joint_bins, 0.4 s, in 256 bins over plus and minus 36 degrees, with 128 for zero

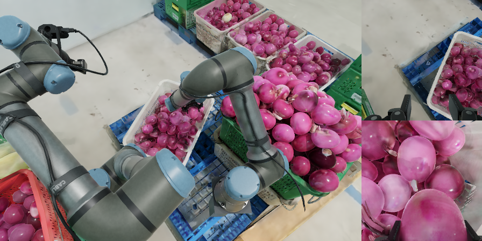R joints -61 -140 -102 -38 86 24, 566 -134 319, -9 -16 -98, 9 -98 16, 70. L joints -45 -55 -111 -85 72 41, 376 338 910, 46 -1 -89, 0 -100 1, 50. Camera -184 -49 1496, 50 0 -87, -1 -100 -1

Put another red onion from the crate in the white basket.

130 126 126 130 127 128 87 128 128 128 128 128 128 145
